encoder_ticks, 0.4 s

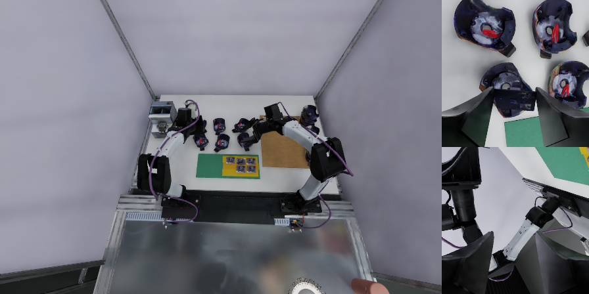R joints 25 100 72 -26 -50 82, 296 0 195, 2 85 -52, -64 -39 -66, 53. L joints -7 82 53 -12 7 -10, 377 236 130, 71 -20 -67, -9 -98 19, 50. Camera -182 57 966, 47 5 -88, 4 -100 -3
2333,3181,2865,1748,1479,2984,53,1967,2986,2648,1908,2127,1935,50

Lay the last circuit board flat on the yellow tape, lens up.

2322,3178,2828,1803,1409,3040,53,1874,2774,2419,2204,2320,1905,39
